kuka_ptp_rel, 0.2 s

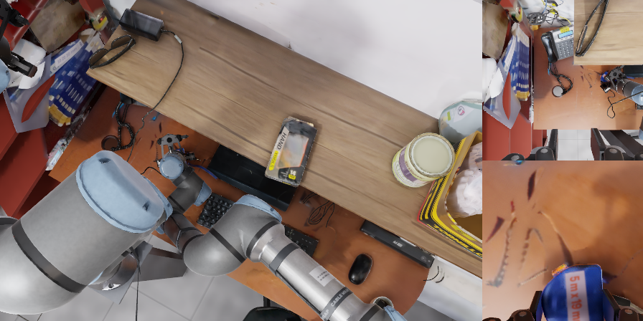R joints -15 -201 -33 -19 79 33, 390 415 46, 26 22 -94, 65 -76 0, 58. L joints -18 -80 -118 -69 81 72, 295 643 781, 18 0 -98, 0 -100 0, 35. Camera 131 -1 1724, 21 11 -97, 47 -88 0

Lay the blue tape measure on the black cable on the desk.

R: PTP_REL {A1 0.04, A2 -0.69, A3 1.15, A4 -0.47, A5 -0.01, A6 0.04}
R: GRIP(18.3)
L: GRIP(35.1)
